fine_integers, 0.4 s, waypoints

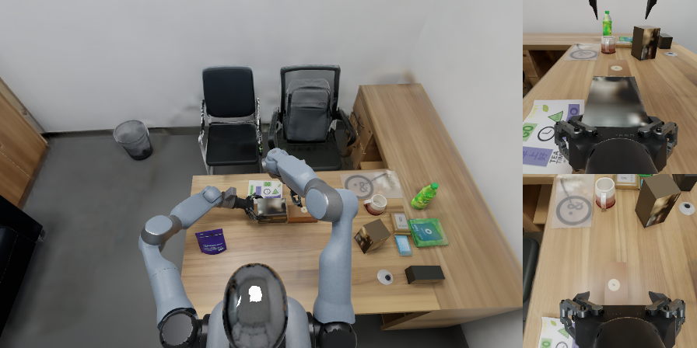R 571 -196 204, -1 -39 -92, -100 -2 2, 103. L 585 -44 65, 2 -87 -49, -100 -2 -1, 102. Camera -89 -14 1349, 57 0 -82, -1 -100 -1
57146,-19634,20404,20230,-19762,3887,10257,58497,-4359,6540,15945,-15703,9374,10232

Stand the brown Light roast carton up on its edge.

57156,-19636,20415,20228,-19775,3882,10315,58485,1362,11179,15982,-15672,9406,10320
